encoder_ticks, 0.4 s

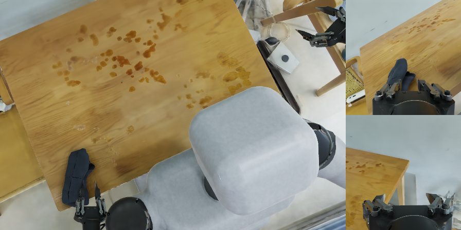R joints -133 53 110 123 50 -33 -53, 293 -448 183, 76 31 -58, 38 -93 0, 88. L joints 156 -89 -71 -134 -11 -29 30, 135 320 51, 85 -20 -49, -41 -84 -36, 33. Camera 46 86 1276, 14 -6 -99, -42 -91 0
539,2653,3305,3443,2620,1678,1449,88,3817,1039,1243,520,1917,1715,2392,33

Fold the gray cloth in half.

539,2653,3305,3443,2620,1678,1449,88,3895,1053,1271,506,1906,1638,2349,34
